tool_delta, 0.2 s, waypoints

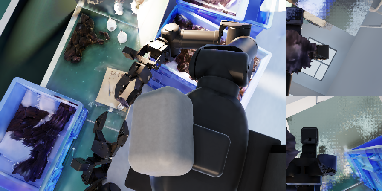R -85 866 170, -55 1 -84, 36 91 -22, 74. L -102 883 127, 34 -27 90, 80 -42 -43, 89. Camera 1084, 0 98 22, 100 0 0

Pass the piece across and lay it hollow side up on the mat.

R500500500500500500489 L499505524498501500499
